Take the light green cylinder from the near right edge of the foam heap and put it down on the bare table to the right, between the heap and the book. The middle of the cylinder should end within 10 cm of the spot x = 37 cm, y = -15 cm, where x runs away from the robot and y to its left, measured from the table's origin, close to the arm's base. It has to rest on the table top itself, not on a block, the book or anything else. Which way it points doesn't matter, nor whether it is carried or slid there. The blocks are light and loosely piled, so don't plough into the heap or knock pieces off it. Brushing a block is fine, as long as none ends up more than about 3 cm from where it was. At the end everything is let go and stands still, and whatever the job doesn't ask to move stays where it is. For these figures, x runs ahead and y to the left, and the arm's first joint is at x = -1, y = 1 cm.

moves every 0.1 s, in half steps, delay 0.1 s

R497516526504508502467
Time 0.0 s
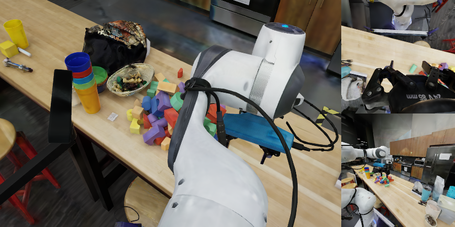C547 R545652352496599487409501542087e499599253

R493530552508516502467
R491536562510520505468
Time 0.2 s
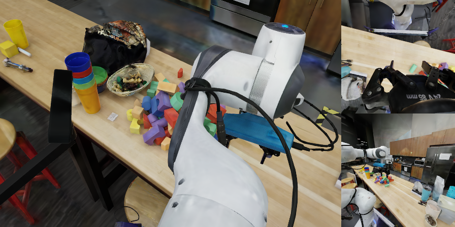C547 R545652353496599488410501543078e499599254

R486550571510522507486
R486558575510522507500
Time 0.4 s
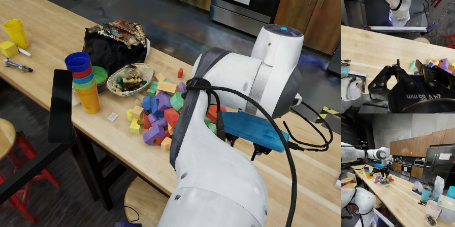C547 R545655358495599491412500547054e499598255

R486564579510524507500
R489548557508520506500
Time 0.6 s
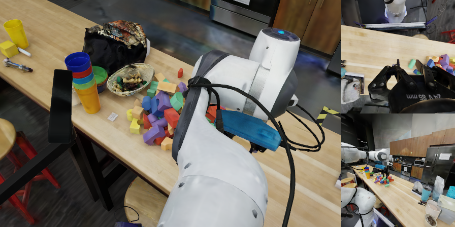C547 R545659363494600494414498551054e500596258

R489550555508520506500
R489554557510522507500
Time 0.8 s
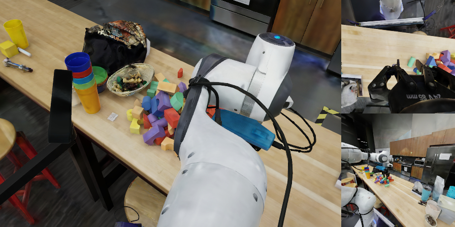C547 R544663368492600495416496554054e501595260

R488562565512524507500
R491550550510520505500
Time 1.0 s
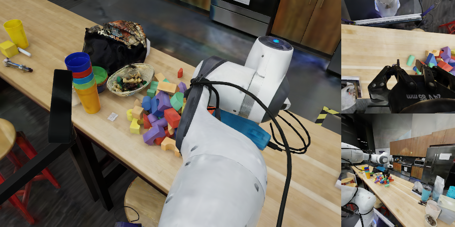C547 R543667372491600498418494558054e502593262

R491556548508520504500
R491560552510522507500
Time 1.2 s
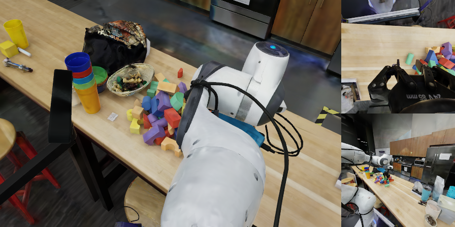C547 R543671375490600501421492561054e502592265

R489570557512524507500
R492556544510520505500
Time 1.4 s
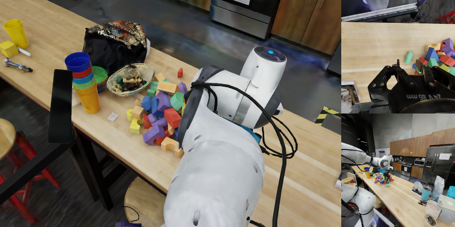C547 R542676379490599504424490564054e503591267

R492562542508520504500
R492560542510522507500
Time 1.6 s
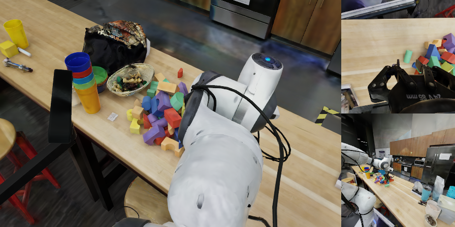C547 R542681382489599506426488567054e504590269

R492562544510522507500
R492558538508520506500
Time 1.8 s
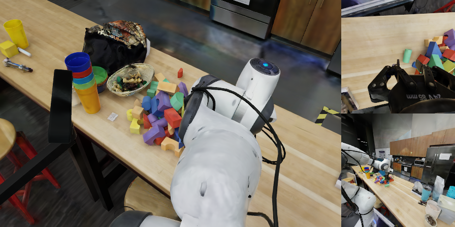C547 R541685385488599509429486569054e505589272

R492552530508518504500
R493544526508518504500
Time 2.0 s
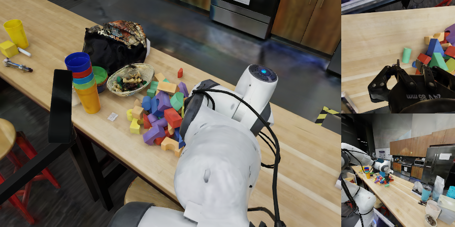C547 R541689388488599511432484572054e506589274

R491536520508516504500
R491528516508514504500
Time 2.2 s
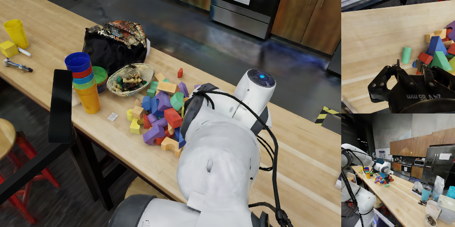C547 R541693389488598512435482574054e507588277

R491522514506512504500
R491520512506512502500
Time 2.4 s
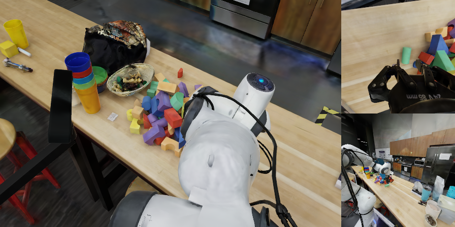C547 R541695390487598514437481575054e507588278

R489518513506512502500
R489518513506510502500
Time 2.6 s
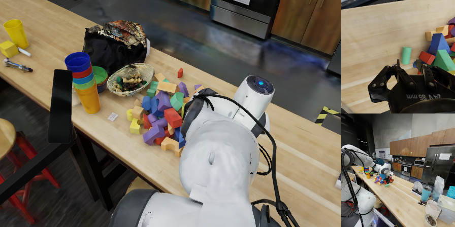C547 R541697390487598515438480576054e507588278

R489518511506510504500
R489512509504508504500
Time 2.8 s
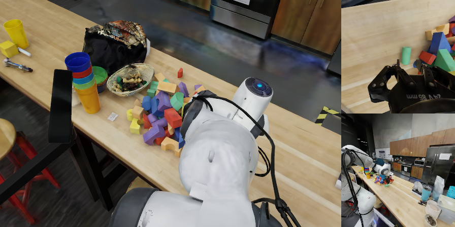C547 R541698391488598516439480577054e507587279

R491508510504506504500
R492502508504506502500
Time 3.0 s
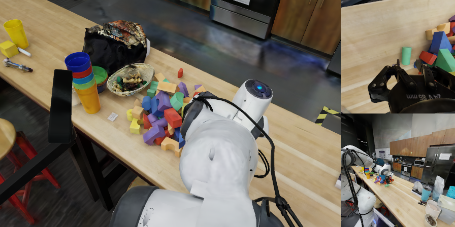C547 R541699391487598516440479577054e507587279

R492500508504506502500
R490500507502504502500
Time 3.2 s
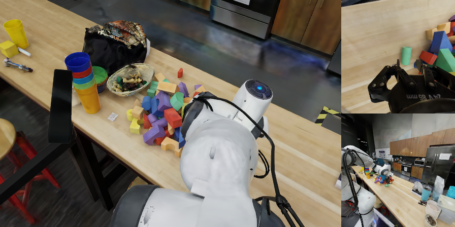C547 R541699391487598517440479577054e508587280

R490500507
R492500506
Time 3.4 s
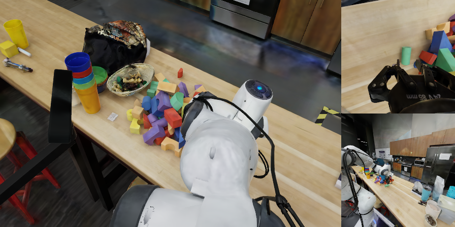C547 R541699392487598517441479578054e508587280

R494500504
hold
